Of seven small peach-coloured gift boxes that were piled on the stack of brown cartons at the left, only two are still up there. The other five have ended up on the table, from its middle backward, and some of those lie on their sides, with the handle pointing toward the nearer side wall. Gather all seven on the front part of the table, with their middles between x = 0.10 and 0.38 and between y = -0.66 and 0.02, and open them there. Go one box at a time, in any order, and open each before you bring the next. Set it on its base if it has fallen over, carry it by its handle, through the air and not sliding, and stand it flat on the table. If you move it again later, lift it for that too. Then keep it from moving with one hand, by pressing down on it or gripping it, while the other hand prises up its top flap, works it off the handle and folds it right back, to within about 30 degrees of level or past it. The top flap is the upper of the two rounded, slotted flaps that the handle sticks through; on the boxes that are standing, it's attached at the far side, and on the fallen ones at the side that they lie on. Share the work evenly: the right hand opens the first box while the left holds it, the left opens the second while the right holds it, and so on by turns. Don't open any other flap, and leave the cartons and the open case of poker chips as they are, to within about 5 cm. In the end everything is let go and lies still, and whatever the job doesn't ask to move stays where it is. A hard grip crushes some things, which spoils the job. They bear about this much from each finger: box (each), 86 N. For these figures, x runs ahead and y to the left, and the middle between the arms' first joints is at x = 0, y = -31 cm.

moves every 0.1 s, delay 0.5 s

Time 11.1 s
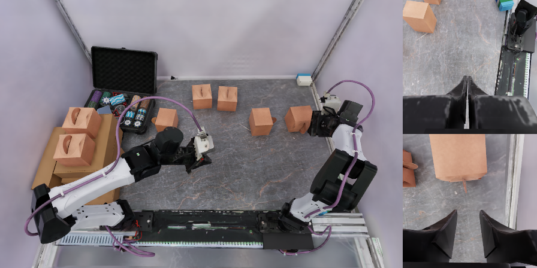C560 R614711373499575566600501500040 L506681325587545518520500402000

R500498502
hold
R500502500
R499502499
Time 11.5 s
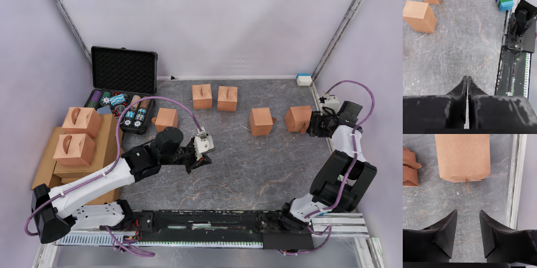C560 R613711373497573568600502502040 L506681325587545518520500402000

hold
hold
R500506505499499501500
R500511512499498501500
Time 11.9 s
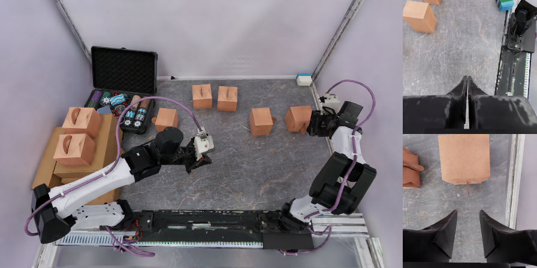C560 R613710374498572569600501503040 L506681325587545518520500402000

R499522522499496501493
R499531531499495500493
R498524529501495500495
R499520527503496499494
R502516524504498498494
R502517522504498498493
R499523518
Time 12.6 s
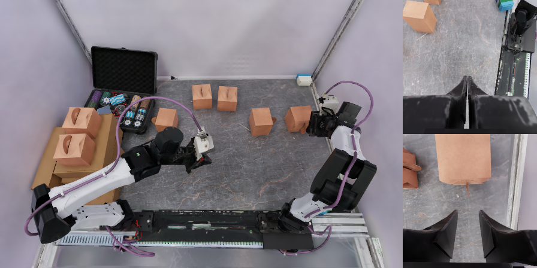C560 R613716376495574567600503504034 L506681325587545518520500402000

R499519513
R499515509
R498511506500500500491
R498510504500500500491
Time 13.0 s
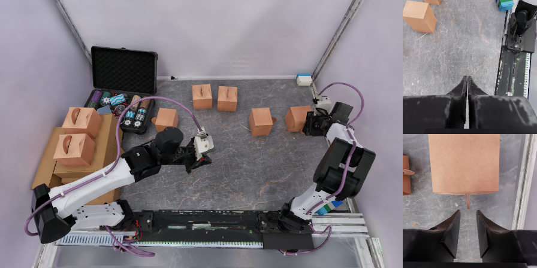C560 R613722381494573568600502507028 L506681325587545518520500402000

R497510502499500501476
R497510501498500501481
R497510501498500501489
R497511500
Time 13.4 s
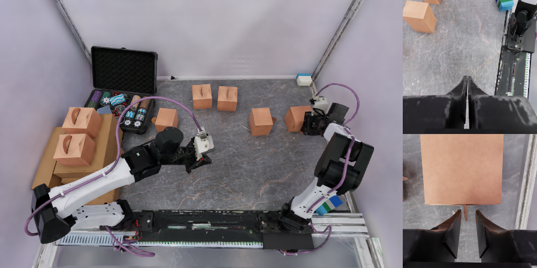C560 R614726385494572569600501508024 L506681325587545518520500402000

R497503500
R497496499
R497484499
R498472499
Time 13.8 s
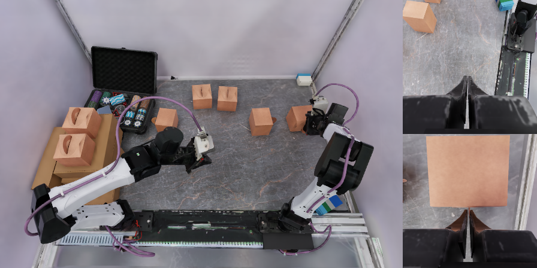C560 R613726385494571570600500508004 L506681325587545518520500402000

R498467499
R499464500
R500468502
R501473503
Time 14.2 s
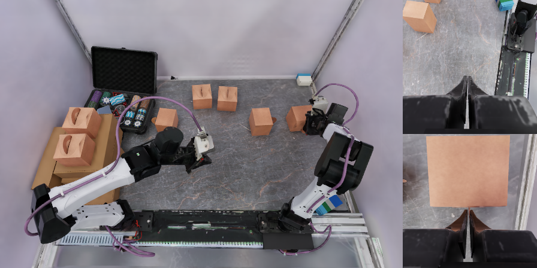C560 R613726385494571570600500509004 L506681325587545518520500402000

R502478504503501499496
R502480504503501499496
R503479506503501498496
R503478506504501498496
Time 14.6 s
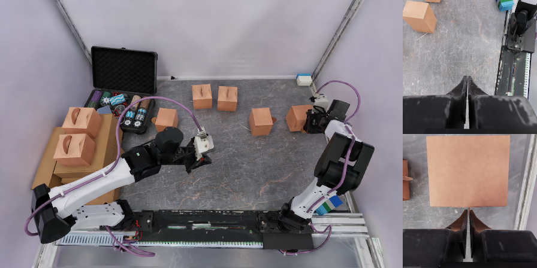C560 R612723384492574567600503509004 L506681325587545518520500402000

R503479506504501498496
R502485504503501498496
R501493502
hold
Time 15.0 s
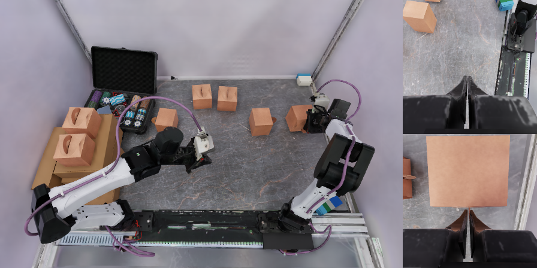C560 R612722383492575566600503509004 L506681325587545518520500402000

R500505499
R500505499
R500504500
R500504500
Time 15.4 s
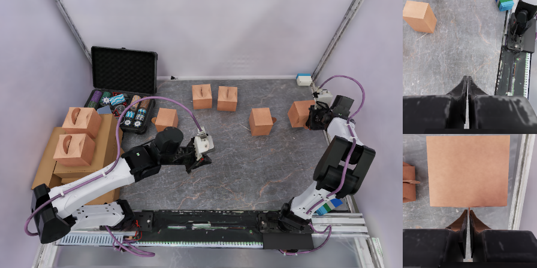C560 R613715385494572569600501508004 L506681325587545518520500402000

R500504500
R500504500
R500504500
R500504500
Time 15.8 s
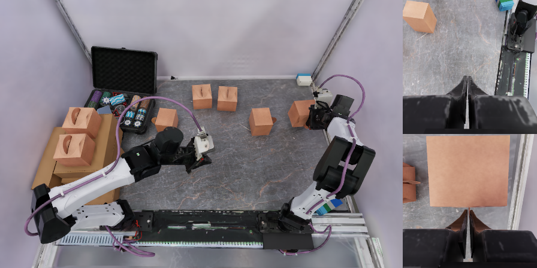C560 R613716385494572569600501508004 L506681325587545518520500402000

R500504500
R500503500
R500502500
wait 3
R499499498500498499496
R498499496500497497496
R496496490500493493496
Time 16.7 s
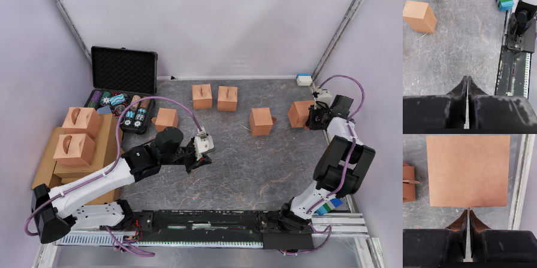C560 R613717385494573568600501508004 L506681325587545518520500402000

R494494484500489489496
R491491476499484484496
R490486471499481480496
R490483469499478478496
R490485468499477477496
R490489467497477477496
R490492465496477477496
R490492465496478477496
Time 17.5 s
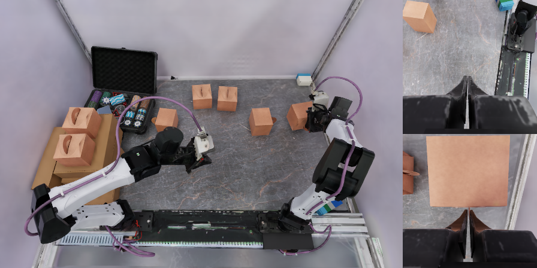C560 R611715381494574567598491519004 L506681325587545518520500402000

R490492465496478477496
R490493465496478477496
R491493466495477477496
R491495465495477477496
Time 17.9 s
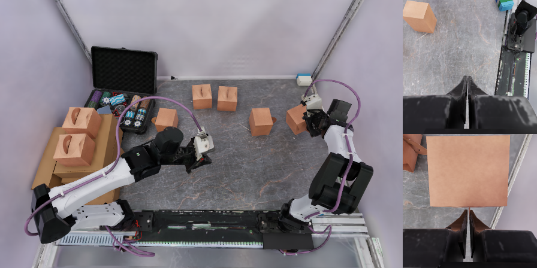C560 R609710375495574567589473536004 L506681325587545518520500402000

R491496465494478477496
R488499466494478477496
R486500468494478477496
R483504471494478478496
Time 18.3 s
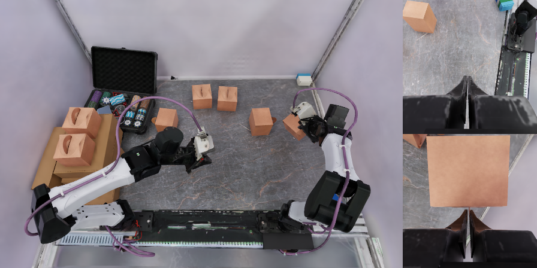C560 R606706367497575566573456553004 L506681325587545518520500402000

R481507474494478478496
R478511477494479477496
R477512479494479477496
R478513480494480477496
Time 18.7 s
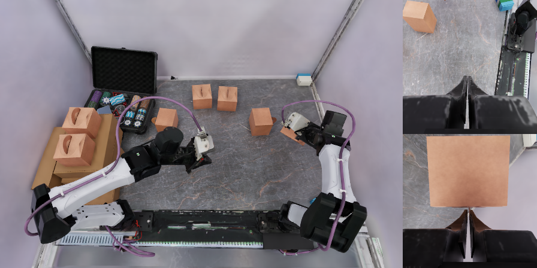C560 R603702360500576565550444566004 L506681325587545518520500402000

R480512482495481476496
R481512482495482476496
R482512482495483476496
R484511482496484475496
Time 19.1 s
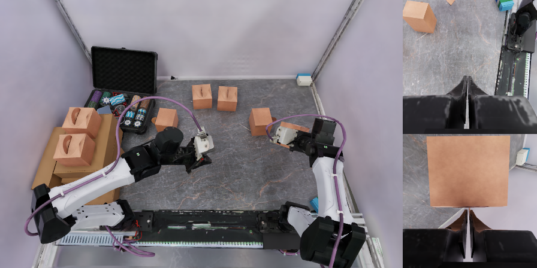C560 R594701354500577564518437576004 L506681325587545518520500402000

R485511482496484475496
R486511482496484474496
R487511483496485474496
R488510484497485474496
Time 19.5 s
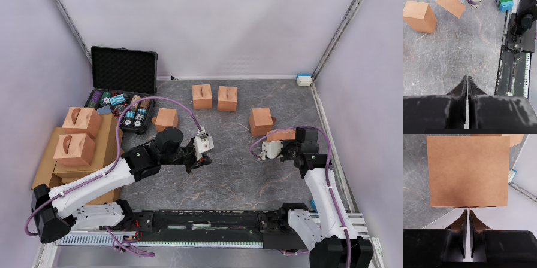C560 R584703351501577563487437577004 L506681325587545518520500402000

R489510484497485473496
R490509484498485473496
R491509484498485472496
R491509485499486472496
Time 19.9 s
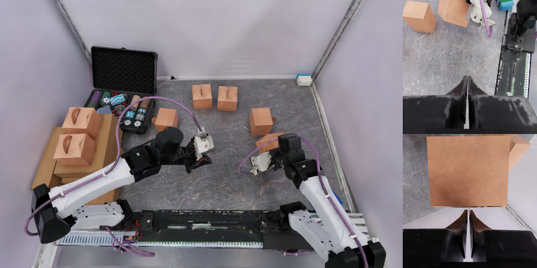C560 R576704348503577564463442572004 L506681325587545518520500402000

R492509485499486472496
R492509486499486471496
R493509487499486471496
R494507488500485470496
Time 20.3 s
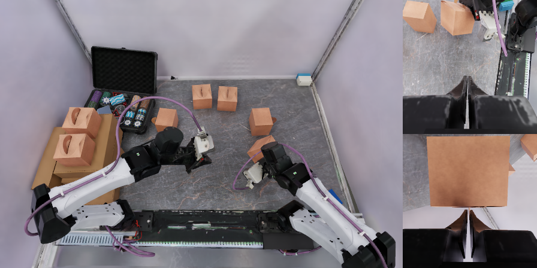C560 R567705345504576564438451561004 L506681325587545518520500402000

R493506489501485470496
R495506490502486472496
R497506492503487475496
R503503496503492480496
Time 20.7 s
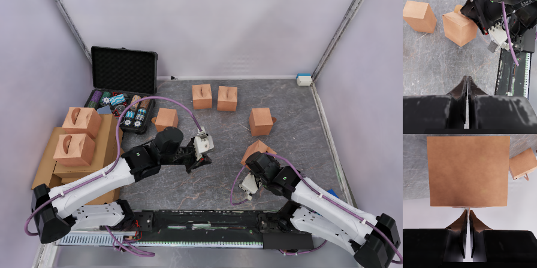C560 R558706341505576565419465547004 L506681325587545518520500402000

R508505498503495484496
R511507499503497486496
R511510499503497487496
R511509500503498488496
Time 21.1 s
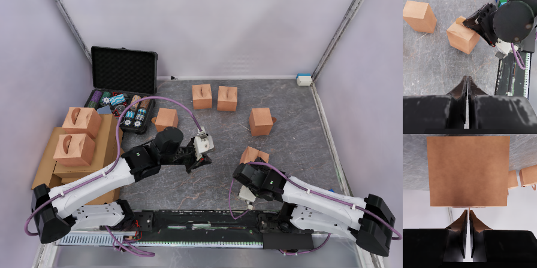C560 R550710337509575565405487529004 L506681325587545518520500402000

R511508501504499490496
R511506501504500491496
R511508501504500491496
R512506501503500492496
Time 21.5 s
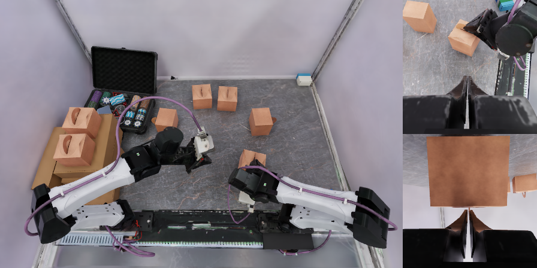C560 R548712336511575565403494524004 L506681325587545518520500402000

R512505501504500492496
R512504501504500493496
R512503501503501492496
R512503500502500492496
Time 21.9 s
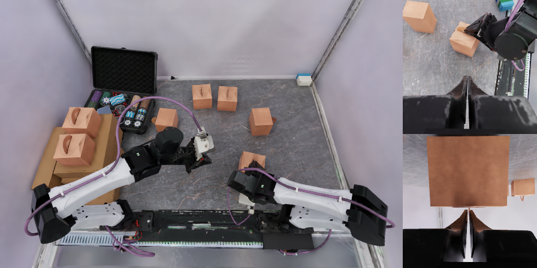C560 R548714336512575565403496523004 L506681325587545518520500402000

R512503500502500492532
R512502499502500493532
R513502499501500493528
R514503498501500492500
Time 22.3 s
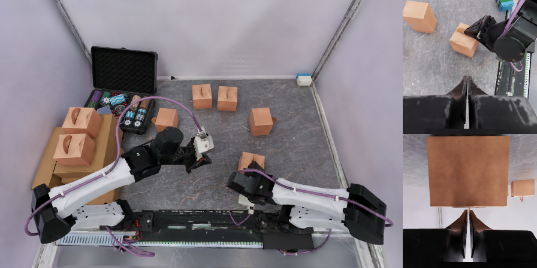C560 R548716336512574567403496522004 L506681325587545518520500402000

R513502499501500493500
R510501499501501494500
R506500500501501496500
R504499500
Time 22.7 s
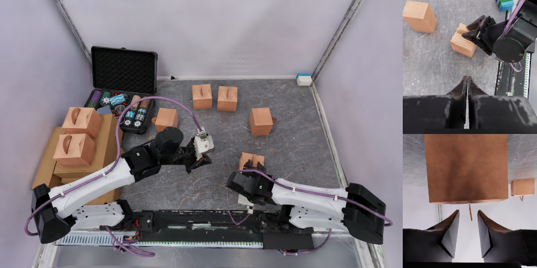C560 R548716337512573567403495522034 L506681325587545518520500402000

R502500500
hold
hold
hold
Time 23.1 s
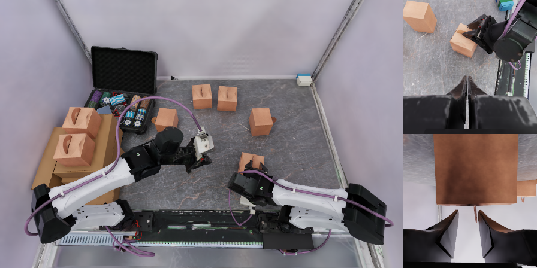C560 R550716337515571568403500522035 L506681325587545518520500402000

hold
hold
hold
R499489500
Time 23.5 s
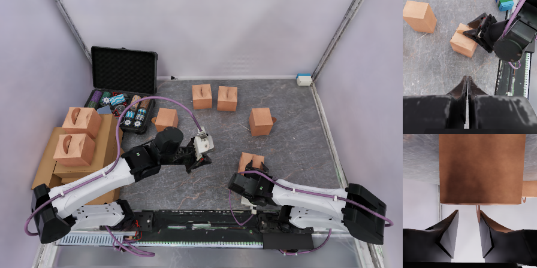C560 R551716337517571568403502522035 L506681325587545518520500402000

R499479500 L500500499499499500500
R499468500
R498461501
R499472500501509510500
R502485499502517517500
R502496498505532530500
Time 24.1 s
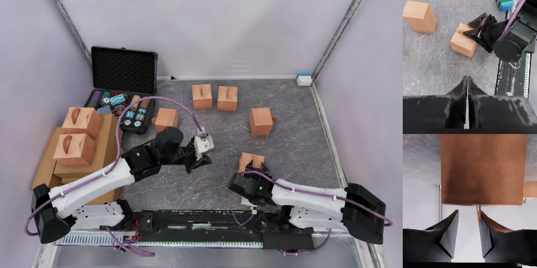C560 R551716336518571568403503522035 L506681325587545518520500402000

R501498498508543542500
R498498499511552551500
R497496500513556557500
R498496500515558561500
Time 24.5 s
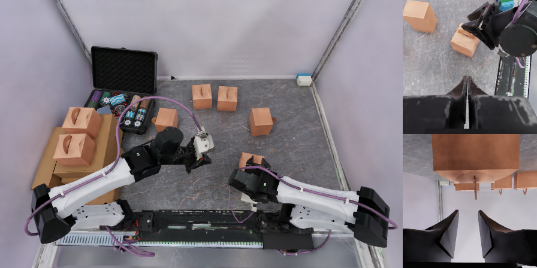C560 R550706337516571569404495527035 L506681325587545518521500402000

R497496500515559562500
R496499499515560562500
R492499499514559563500
R491500499514559563500
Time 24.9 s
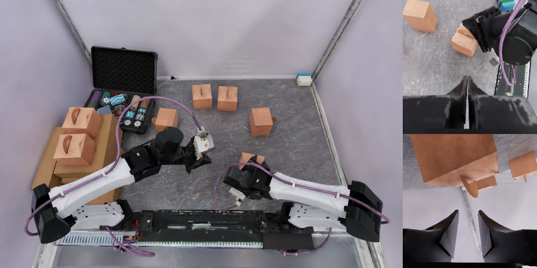C560 R551707336520571567430463560035 L506681326587546519521499402000

R489501500514559564500
R488500500515558564500
R486498500516558565500
R484497501517558565500
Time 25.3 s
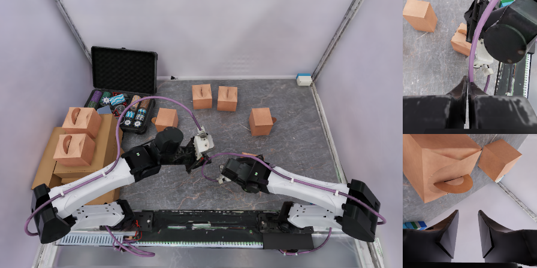C560 R553706336521571568488433573035 L506681326587546519521499402000

R483496502517558565500
R483496503516558565500 L504504501
R484497503516558564500 L508507502
R485498502513550557500 L518516505
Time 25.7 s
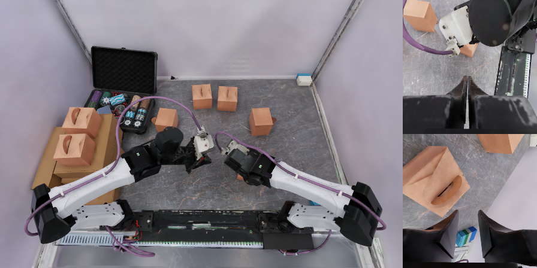C560 R555707335523571566566438543035 L506681326587546519521499402000

R487501501511543549500 L529525507
R489502502506527536512 L537532509
R490502503504515526512 L539535510
R491501504502506519509 L537532511
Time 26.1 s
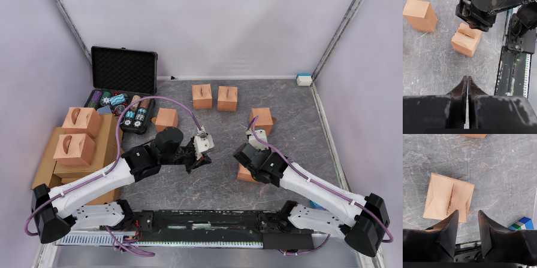C560 R554706336521571567598483487035 L506681326587546519522499402000

R491499506503499518513 L536530512502499497500
R492498508503495520512 L537529512502499497500
R493498508504493520509 L536528511502499497500
R490496509504489520513 L534526509502499497500
